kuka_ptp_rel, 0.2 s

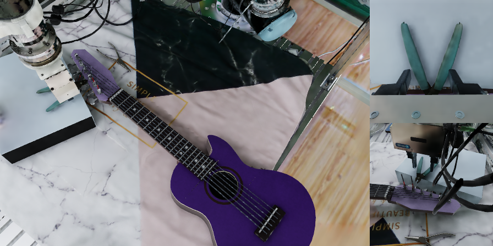R joints -23 -68 81 -99 -91 -4, 604 -144 82, -6 2 -100, -33 -94 0, 51. Camera 795 335 758, -40 -24 -88, -61 79 6

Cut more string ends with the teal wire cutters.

PTP_REL {A1 0.13, A2 0.00, A3 0.00, A4 0.00, A5 0.01, A6 0.13}
GRIP(50.3)
